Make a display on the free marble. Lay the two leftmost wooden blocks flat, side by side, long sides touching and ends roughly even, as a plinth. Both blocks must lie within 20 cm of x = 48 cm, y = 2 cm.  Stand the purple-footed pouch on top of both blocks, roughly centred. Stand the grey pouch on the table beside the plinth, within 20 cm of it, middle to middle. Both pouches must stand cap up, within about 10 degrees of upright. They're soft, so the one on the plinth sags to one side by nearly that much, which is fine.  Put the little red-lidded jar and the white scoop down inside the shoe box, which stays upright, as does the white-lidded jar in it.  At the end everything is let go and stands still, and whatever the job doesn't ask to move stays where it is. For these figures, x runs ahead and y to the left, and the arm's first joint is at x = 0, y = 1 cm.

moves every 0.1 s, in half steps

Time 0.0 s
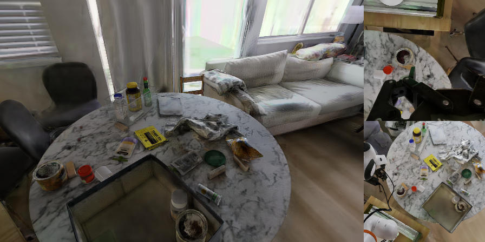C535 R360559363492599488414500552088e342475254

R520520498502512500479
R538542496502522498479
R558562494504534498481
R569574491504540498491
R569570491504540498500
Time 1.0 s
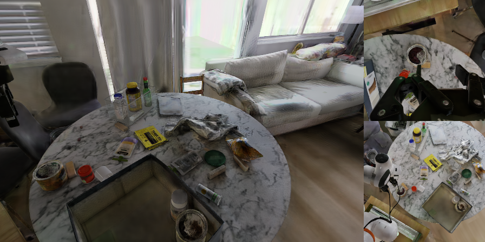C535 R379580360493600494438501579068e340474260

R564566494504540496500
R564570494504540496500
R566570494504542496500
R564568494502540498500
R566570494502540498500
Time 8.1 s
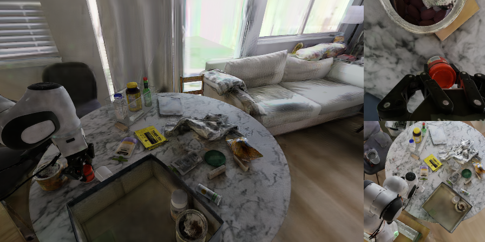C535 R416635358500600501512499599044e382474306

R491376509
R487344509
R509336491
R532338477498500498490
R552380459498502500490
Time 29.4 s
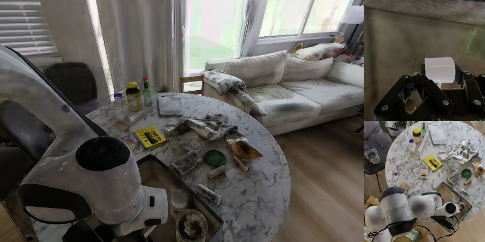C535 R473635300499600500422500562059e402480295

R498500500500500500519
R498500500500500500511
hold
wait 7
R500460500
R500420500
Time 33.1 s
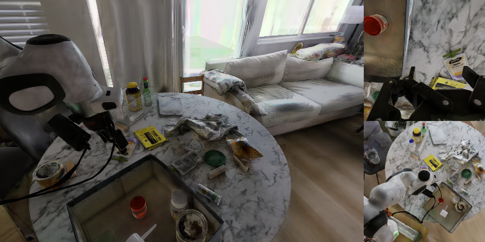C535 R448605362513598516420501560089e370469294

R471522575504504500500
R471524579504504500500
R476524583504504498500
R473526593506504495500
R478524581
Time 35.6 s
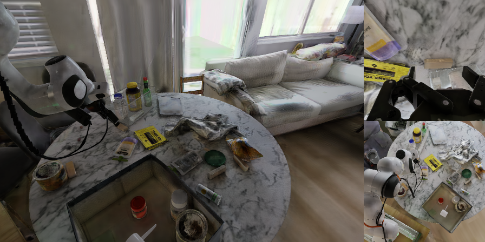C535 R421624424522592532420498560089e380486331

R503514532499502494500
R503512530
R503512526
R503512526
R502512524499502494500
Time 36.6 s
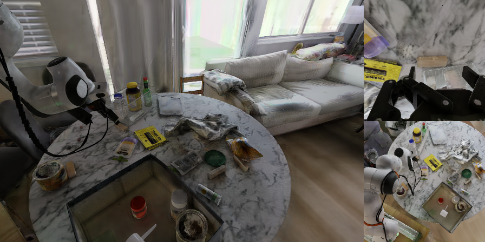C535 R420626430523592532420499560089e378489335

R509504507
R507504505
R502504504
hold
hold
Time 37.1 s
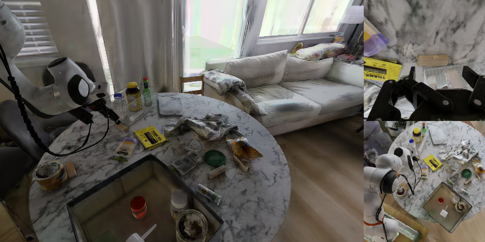C535 R421626431525591532420500560089e377490337

hold
hold
hold
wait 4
R509520505
R515536513
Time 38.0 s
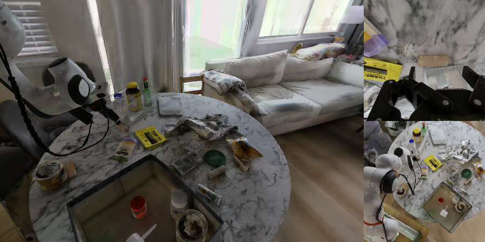C535 R421627431525592532420501561089e377491337

R522550518
R522550520
R520548522
R516540523
R512534523506498503500
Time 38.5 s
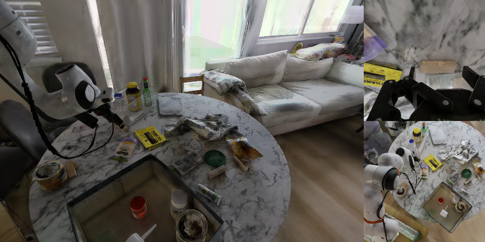C535 R424634432526592529420503561089e379496342

R510528521506498503500
R508526519506500503500
R506524520506498503500
R504524520506498503500
R504524520506498503500
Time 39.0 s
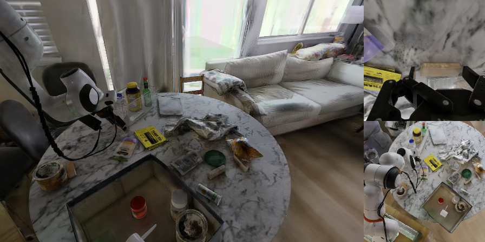C535 R425638433526592529420503560089e380499344

R502518516506500503500
R499514514506500503500
R499508512509500505500
R499506512509500505500
R499504510507500505500
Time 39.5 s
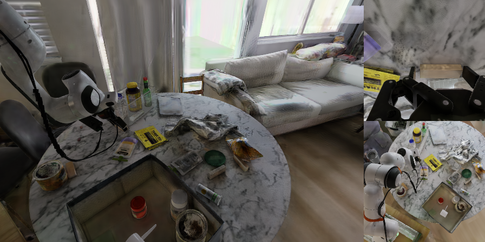C535 R426639434526592530420503560089e380500345

R499506510506500503500
R499506508506500503500
R499504506
R498504504
hold
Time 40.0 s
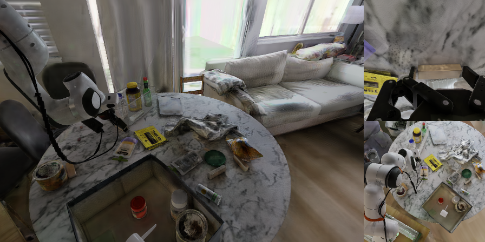C535 R425640435524591532421500561089e381502346

hold
hold
hold
hold
hold
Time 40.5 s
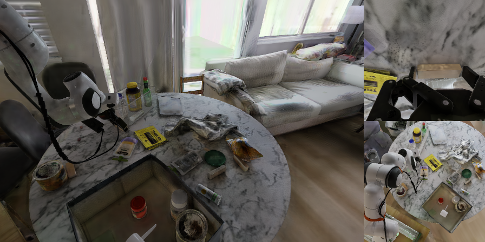C535 R425640436524591533420500560089e381502346

hold
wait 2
R500498498498500500460
R500498498498500500460
R500498498498500500460
R500498498498500500460
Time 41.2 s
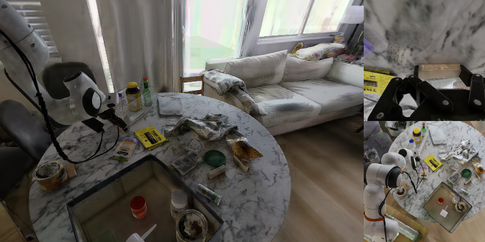C535 R425640436524591533420500560076e381502346

R500498496498500500460
R500498496498500500460
R500498496498500500460
R500498496
R500498496
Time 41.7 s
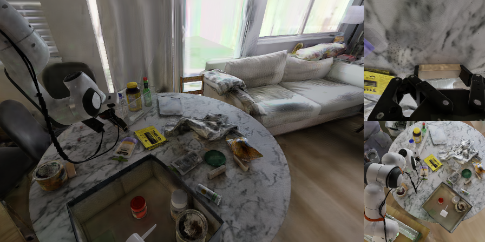C535 R425640436524591533420500560076e382501346

hold
hold
R486478477500506500490
R471458455500512500490
R455458430500522500490
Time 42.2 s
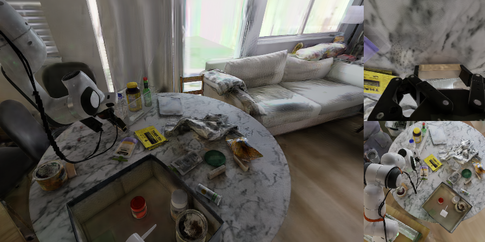C535 R425639433525592531421500561076e379499345

R441462413502532500490
R435472406502536500490
R431480406504538502490
R435482408506538501490
R441482411508538501490
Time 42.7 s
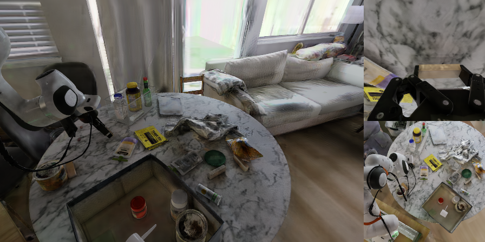C535 R414636417531592523435503576076e362492341

R443478413508538501490
R444476417510536501490
R447476425510534501490
R461476446510526501490
R468484457510524501490
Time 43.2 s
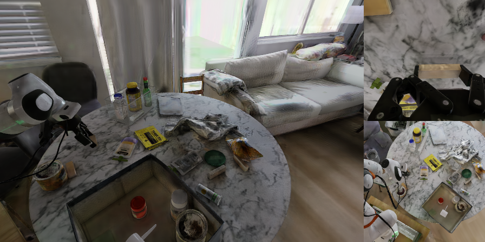C535 R404636401535592516451504587076e347489336

R477490466510524501490
R481492472510524499490
R484492481510520499490
R489498493508514499490
R496502504508508497490
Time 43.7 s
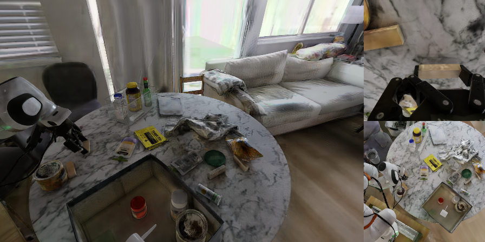C535 R400637394536592513460503592076e342488333

R503504510508506497490
R503508514510504497490
R502510516510504497490
R502512518510502497490
R502508522510502497490
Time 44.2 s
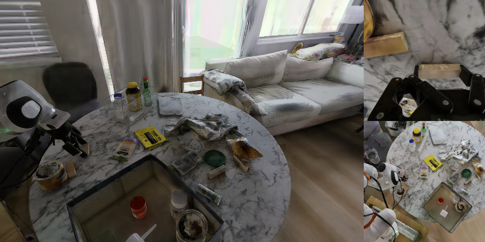C535 R399640392537592511461504592076e340490335

R504504524512502499490
R504500524512502499490
R504500524510502499490
R504500522510502499490
R504500522510502499490
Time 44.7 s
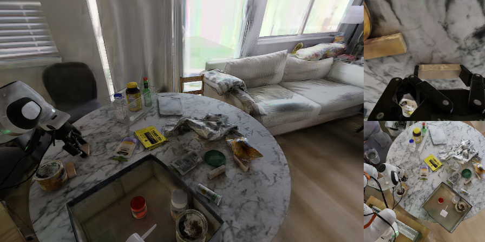C535 R399640393537592513461503592076e340490335

R506500520508502499490
R506498516506500497490
R505498512
R503498508
R502498504
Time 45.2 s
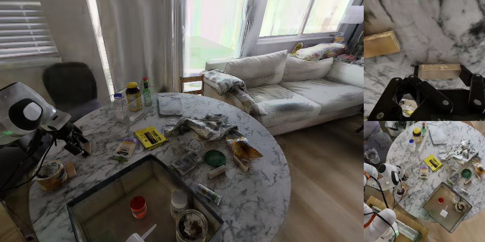C535 R400640395537591516462500592076e339492337

hold
hold
hold
hold
R500498498500500500514
R500498498500500500513
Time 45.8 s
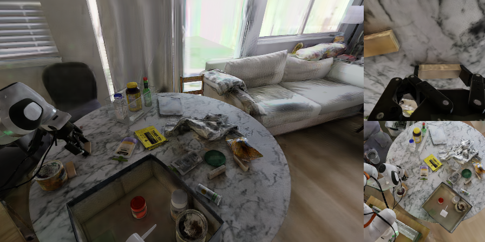C535 R400640395538591516462500592078e339492337

R500498498500500500513
R500498498500500500508
hold
hold
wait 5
R493478487497500506500
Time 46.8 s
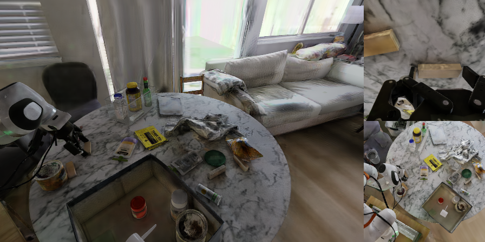C535 R400640395538591516462500592089e340491336

R488456475495498513500
R488450461487494527500
R487450449480490542500
R491452445477486554500
R499444450480484558500e686420386
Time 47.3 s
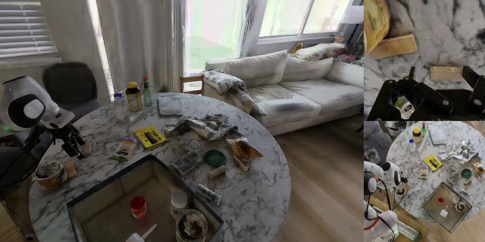C535 R399638388524597506460504592089e355483329

R505438451480484560500e642436388
R505438447480482560500e595452402
R501444450478482558500
R498452456479482552500
R494466475486486538500
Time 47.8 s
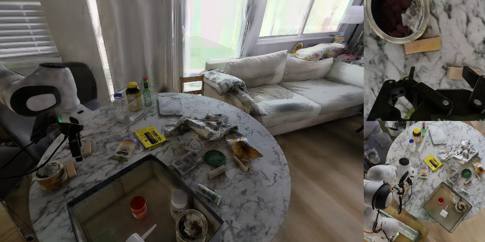C535 R402630377490599492453502588089e372476316

R492476481487488533500
R492482483489490529500
R494484482489490527500
R501484486490492525500
R503488492492494519500
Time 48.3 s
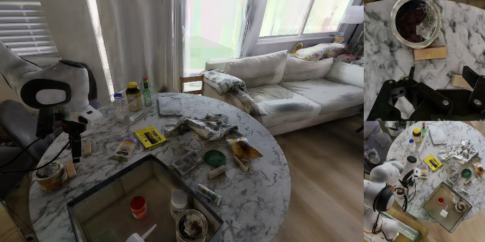C535 R401627372476596484448501586089e374475315

R503492494492494519500
R503494494492494519500
R505494491490494519500
R508496495492496517500
R506498501495498513500
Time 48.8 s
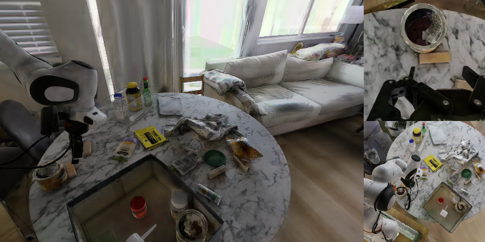C535 R401626369469593478446501584089e376476316

R507500505497498508500
R505500508499498506500
R503498508499498506500
R503498506
R503498506
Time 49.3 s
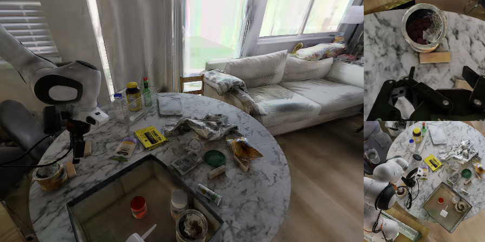C535 R401625369467592477445501584089e376477317

R503500506
hold
hold
hold
hold
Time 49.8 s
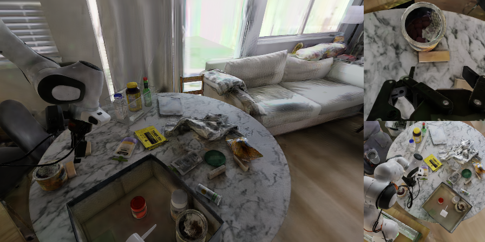C535 R402626370466591477445500584089e377478319

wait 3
R491522493502498500500
R483540488502494500500
R478554484502492500500
R485552485502494496500
R489550489502496496500
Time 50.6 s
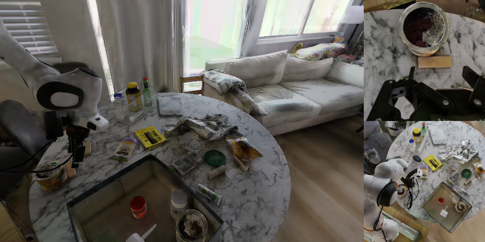C535 R398631368465590475443500582089e378479321

R493542491
R493536493
R495532494504498496500
R495528494504498496500
R495526494504500496500
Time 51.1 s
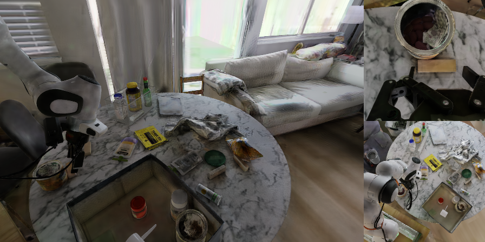C535 R397636367465590475442500582089e378481325

R497526494504500496500
R497526494503500494500
R500522496503500494500
R502516496504498496500
R502510498504498496500
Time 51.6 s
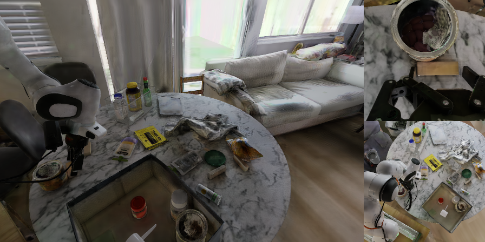C535 R396639366465590475442500582089e379482326

R504508498504500496500
R504506500504500496500
R504506500504500496500
R502506498
R500504498
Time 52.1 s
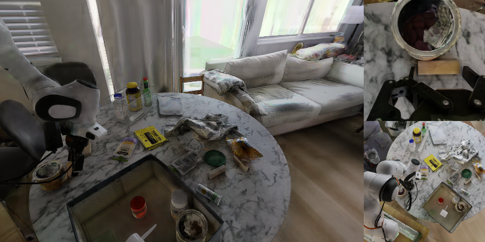C535 R396640366466591476442500582089e379482326

hold
hold
hold
hold
hold
R498498500500500500460
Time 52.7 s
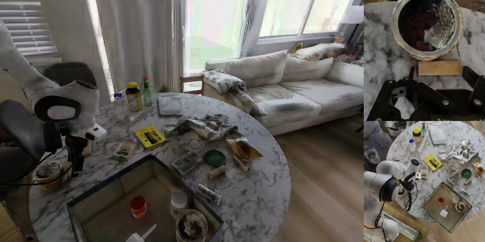C535 R396640366466591476442500582088e379482326

R500498500500500500460
R500498500500500500460
R500498500500500500460
R500498500500500500460
R500498500500500500460
